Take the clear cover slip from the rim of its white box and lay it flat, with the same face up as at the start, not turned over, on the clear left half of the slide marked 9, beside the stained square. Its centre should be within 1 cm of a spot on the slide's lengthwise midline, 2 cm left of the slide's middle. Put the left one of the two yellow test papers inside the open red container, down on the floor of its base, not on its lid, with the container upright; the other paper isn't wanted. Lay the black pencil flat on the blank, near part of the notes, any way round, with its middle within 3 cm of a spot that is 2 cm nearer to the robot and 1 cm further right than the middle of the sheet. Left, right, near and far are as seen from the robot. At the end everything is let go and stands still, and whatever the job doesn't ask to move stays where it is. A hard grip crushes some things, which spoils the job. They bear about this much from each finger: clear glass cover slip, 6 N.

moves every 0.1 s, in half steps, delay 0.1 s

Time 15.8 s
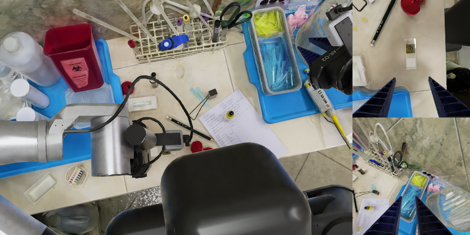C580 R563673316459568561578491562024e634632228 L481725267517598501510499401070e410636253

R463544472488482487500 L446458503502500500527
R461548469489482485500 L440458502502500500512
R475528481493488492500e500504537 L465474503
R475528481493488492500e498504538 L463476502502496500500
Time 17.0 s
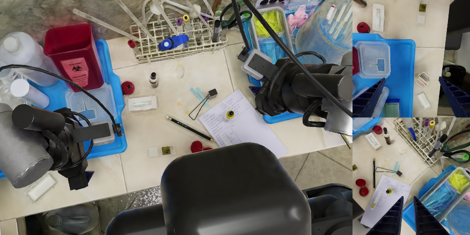C580 R542694302461587532551491585021e626626257 L450707267521598506526500404103e396629215

R457542481490484488500 L433470500501476496500
R474526486493492492500 L459482500500486498500
R470526488495494495500 L485494501
R456536487495492495500 L498500498
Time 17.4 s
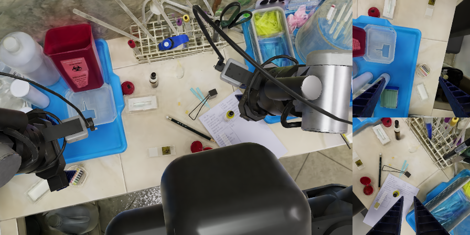C580 R535701299465590524543493590021e619625269 L440702266522597509538500407103e395629204

R444544482493490494500
R468528489495494495500
R465526493495494495500
R451534492495494495500
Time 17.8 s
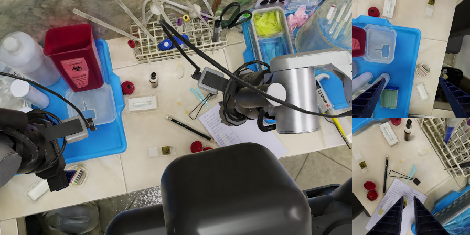C580 R525708296467593519537494593021e608625281 L440702266522597509538500407103e395629204

R441540488493490494500
R467524493495494495500
R464524496495496495500
R450534496495492495500
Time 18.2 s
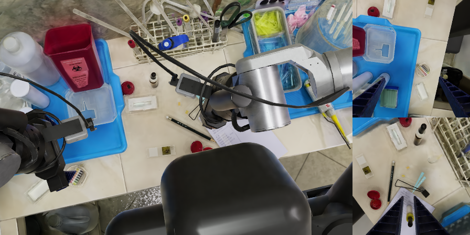C580 R517714295469594514533496594021e597627289 L440702266522597509538500407103e395629204

R442540494495490493500
R466526497497496495500
R476528507496498497500
R475538513496496497500
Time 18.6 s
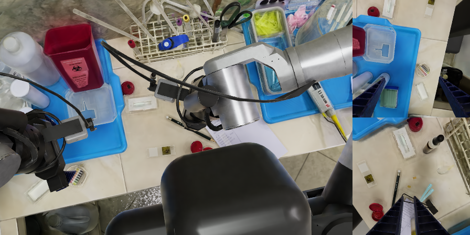C580 R507720294472596510527498596021e583630296 L440702266522597509538500407103e395629204

R475540511497496495500
R486524507
R494520511498498500500
R495520513
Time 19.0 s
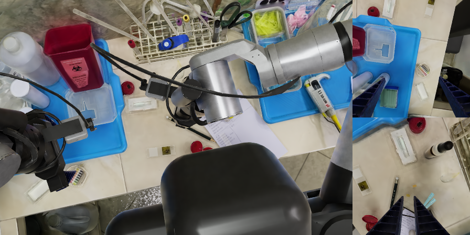C580 R503726296474596507525499597021e578634298 L440702266522597509538500407103e395629204

R497520514
R498516510
R500514508498500498500
R499512506
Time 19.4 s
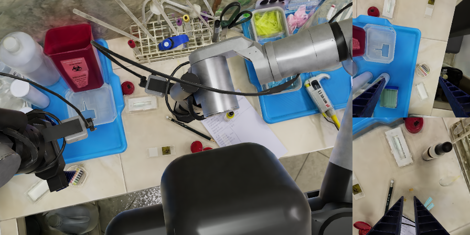C580 R502730298474596507524500597021e577636299 L440702266522597509538500407103e395629204

R499512506
R499512506
R499510506
R499508504
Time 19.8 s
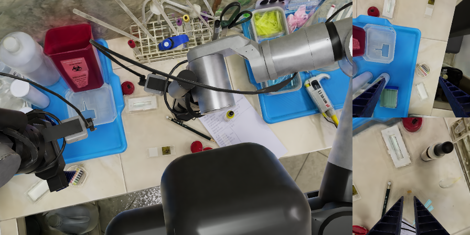C580 R502732299475597506524500597021e576637299 L440702266522597509538500407103e395629204

R500506502
hold
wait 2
R500512500
R500518500
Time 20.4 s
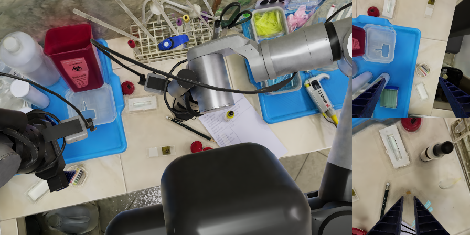C580 R502733300475597506524500597021e576638299 L440702266522597509538500407103e395629204

R500518498
R500514498
R500512498
R500512498
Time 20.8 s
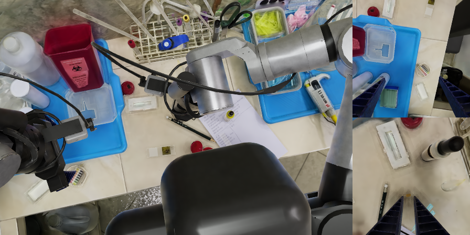C580 R502736300475597506524500597021e575640300 L440702266522597509538500407103e395629204

R500510500
R500510500
R500512500
R500508500
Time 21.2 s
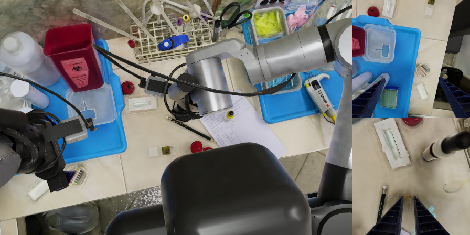C580 R502738300475597506524500597021e575641300 L440702266522597509538500407103e395629204

hold
R502504498
R502504498
R502504498
R502504498
R502504498
R502504498
R502504498
R502504498
R502504498
R502504498
R502504498
R502504498
R502504498498498500486
R502502498498498500486
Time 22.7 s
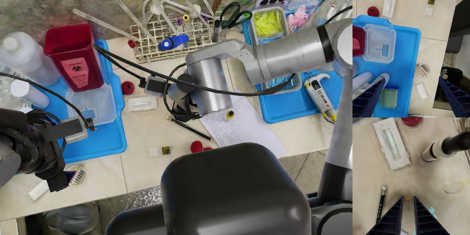C580 R501738300474596506523500597018e575641300 L440702266522597509538500407103e395629204

R504502501500502498493
R504502501
R504496499
R504488499
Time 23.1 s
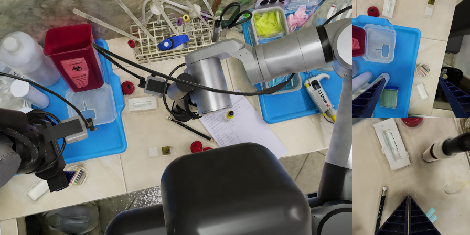C580 R501738300474596506524500597005e574641300 L440702266522597509538500407103e395629204

R502472498
R498458502
R496472501
R496488501
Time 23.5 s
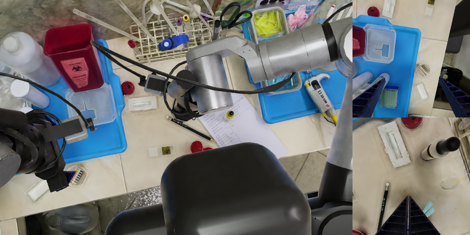C580 R502734300475597506524500597004e575639300 L440702266522597509538500407103e395629204

R498496500
hold
hold
hold
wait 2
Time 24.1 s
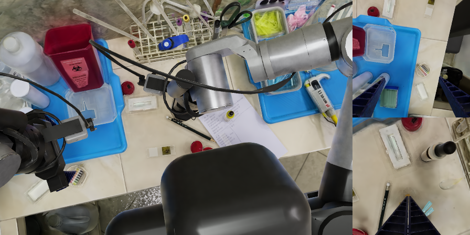C580 R502733300475597506524500597004e575638299 L440702266522597509538500407103e395629204

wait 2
R505510497499492496515
R509516494498486491515
R509518494498490491508
R505516497
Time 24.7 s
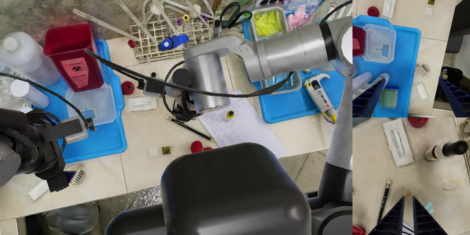C580 R503734299478597504518500598018e574638300 L440702266522597509538500407103e395629204

R502516498
R502516500
R502514498
R500514498
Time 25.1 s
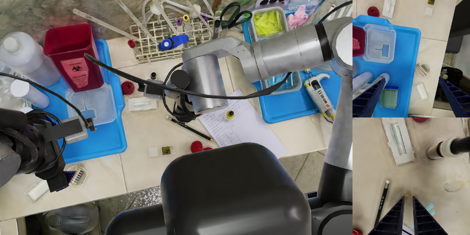C580 R503737299479598504516500599018e573640300 L440702266522597509538500407103e395629204

R500516498
R500512498
R500506500
R500506500
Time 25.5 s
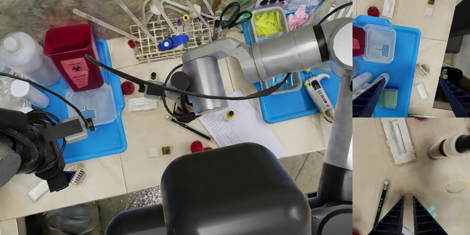C580 R503738299479598504516500599018e573641300 L440702266522597509538500407103e395629204

R500506498
R500506498
R502506498
R502506498
R502506498
R502506498
R502506498
R502504498
R502504498
R502506498
R502506498
R502504498498500500490
R502504498498500500490
R502506500500502500495
R504506501
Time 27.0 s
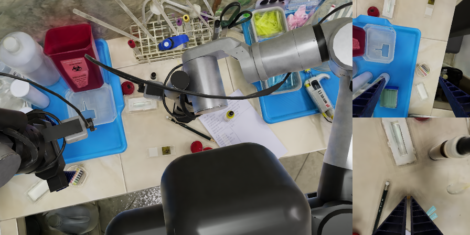C580 R503738299479598503516500599009e573641300 L440702266522597509538500407103e395629204

R504504499
R505504497
R505506497
R504506499
R504504499
R505504497
R504506499
R504506499
R505504497
R505504497
R504506499
R504506499
R504504499
R505504497
R504506499
R504500499
R504496499
R502488498
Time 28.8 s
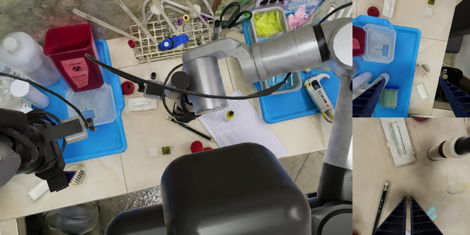C580 R503738299479598503517500599009e573641300 L440702266522597509538500407103e395629204

R500480500
R496470501
R496464501
R496474501
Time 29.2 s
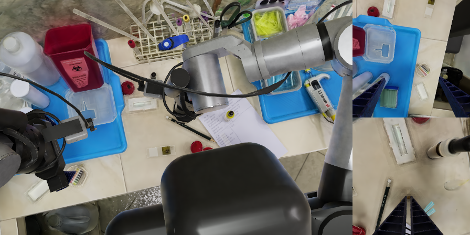C580 R503734298479598503517501599009e573639300 L440702266522597509538500407103e395629204

R498490502
hold
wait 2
R509462469
R518424436500502498500
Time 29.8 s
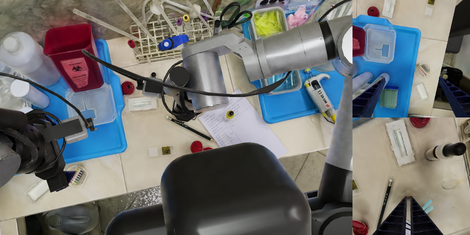C580 R503731297479598503518501598009e574636299 L440702266522597509538500407103e395629204

R527438432499506494500
R535470440498510489500
R541484443497514487500
R526488465498508491500
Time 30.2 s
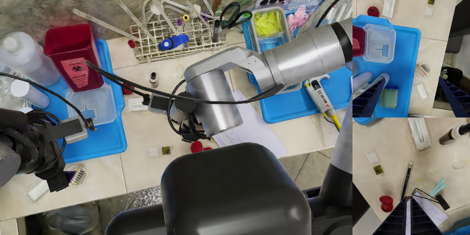C580 R510721284485599503525501597009e575629297 L440702266522597509538500407103e395629204

R522506464498508491500
R528518453498512489500
R531522449498510489500
R525518458498508491500
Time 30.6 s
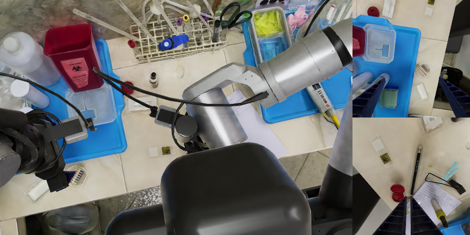C580 R515723275492600502533501594009e573627296 L440702266522597509538500407103e395629204

R513510476497504495500
R510512484498502498500
R512518484498504498500
R512518480
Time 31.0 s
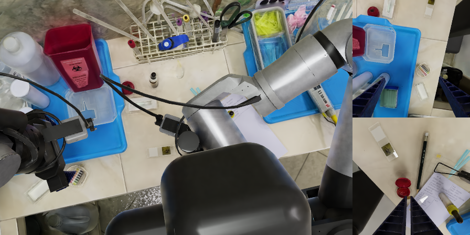C580 R518725271495600501536500593009e570627296 L440702266522597509538500407103e395629204

R510516484498502498500
R509512488
R508510489
R506510489498502498500
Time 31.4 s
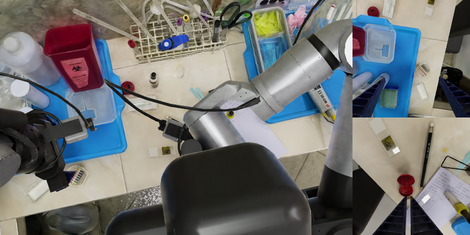C580 R520728268497600501537500593009e569628297 L440702266522597509538500407103e395629204

R506510489
R506508491
R506508491
R503506495
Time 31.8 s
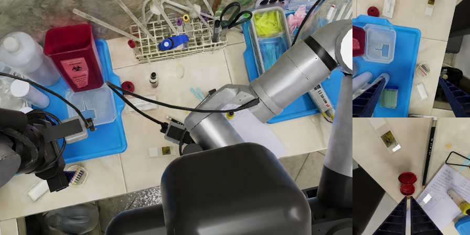C580 R521729267498600501538500592009e568629297 L440702266522597509538500407103e395629204

R501504496
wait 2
R500514498
R498524498
R501522496
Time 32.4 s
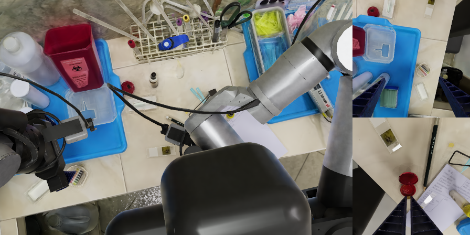C580 R521731266498600501538500593009e568630298 L440702266522597509538500407103e395629204

R500512498
R500510500
R498512500
R500514498
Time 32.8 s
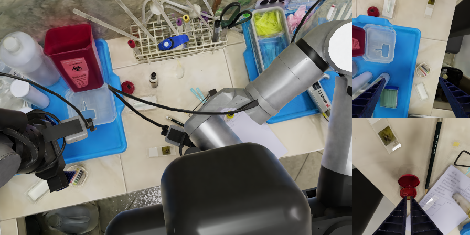C580 R521734266498600500538500593009e566632298 L440702266522597509538500407103e395629204

R500510498
R500510500
R498510500e497522505
R500512500e499524506
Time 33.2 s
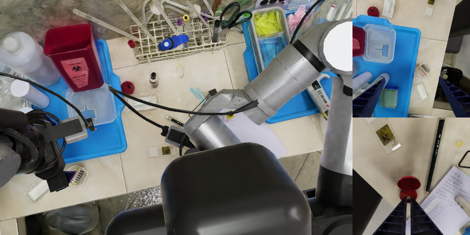C580 R521736266498600500538500593009e566633299 L440702266522597509538500407103e395629204

R498506498
hold
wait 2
R500500500500502498507
R500500500500502498507
